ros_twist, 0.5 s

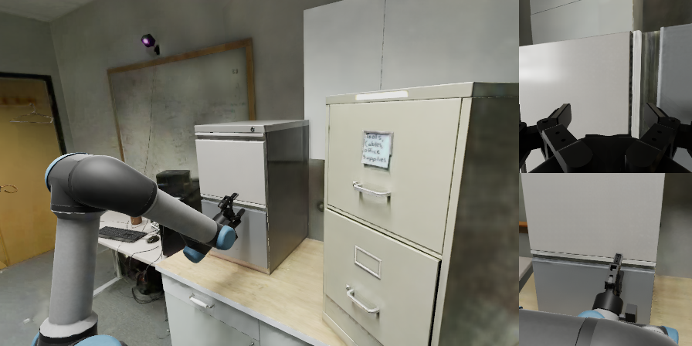R 673 113 359, 90 -9 42, 42 0 -91, 85. Camera -183 -561 739, 81 54 -23, 54 -84 -4

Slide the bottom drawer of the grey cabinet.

twist: {linear: {x: 0.024, y: -0.002, z: 0.007}, angular: {x: 0.00, y: 0.00, z: 0.00}}
gripper: {position: 0.085}
